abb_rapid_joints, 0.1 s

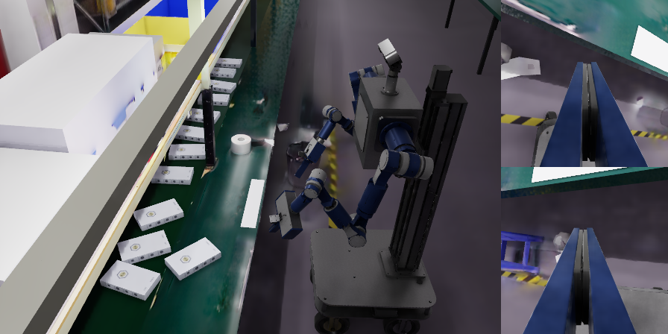R joints -107 115 53 -134 -22 93 18, 380 -33 145, 50 35 -79, 3 -92 -39, 0. L joints -102 -91 95 -131 -20 116 -33, 492 324 139, 38 -33 -86, 17 -89 42, 0. Torso joints 513. Base. Camera 532 1610 1305, 3 -82 -56, -100 -4 0
T_ROB_R: MoveAbsJ [-106.9,114.8,52.9,-133.9,-22.5,92.8,18.0], vmax, fine, tool0;
T_ROB_R: g_MoveTo 0.0;
T_ROB_L: MoveAbsJ [-102.2,-90.7,95.2,-130.8,-19.7,115.9,-33.1], vmax, fine, tool0;
T_ROB_L: g_MoveTo 0.0;
Set_torso [512.8];
Set_base [0.0,0.0,0.0];

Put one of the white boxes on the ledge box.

Set_base [9.5,-2.1,0.5];
